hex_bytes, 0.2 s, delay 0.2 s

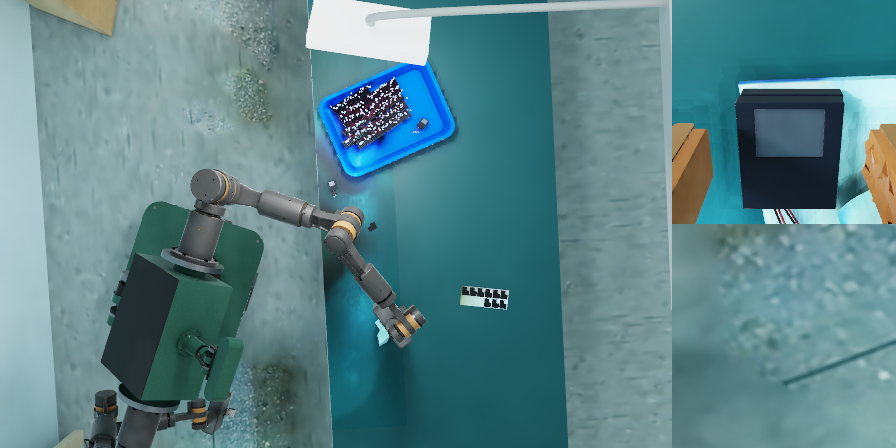R -464 2393 -765, 15 99 -5, -31 0 -95, 72. L 136 1946 -341, 0 100 0, 58 0 -81, 33. Base. Camera 1976, -2 100 -3, 100 2 0

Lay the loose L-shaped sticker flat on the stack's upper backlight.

8008008008008008000058FB5D17E480880788E8F8800800800
